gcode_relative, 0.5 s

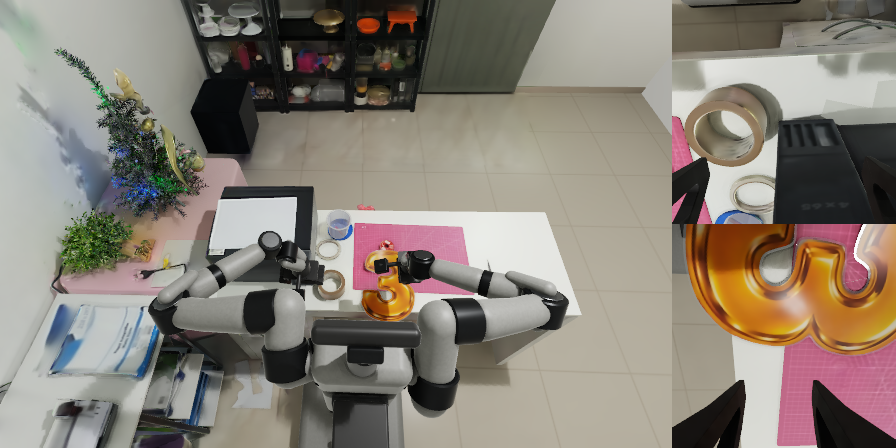R 335 -159 167, 6 1 -100, 100 4 6, 39. L 303 173 182, 1 -1 -100, 3 100 0, 90. Camera -178 29 1232, 56 4 -83, 4 -100 -2

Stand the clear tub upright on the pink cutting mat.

T1 G91 G1 X39.1 Y38.9 Z-7.6 A1.2 B-3.9 C4.0 S28.0
T2 G91 G1 X0.0 Y0.0 Z0.0 A0.0 B0.0 C0.0 S89.3
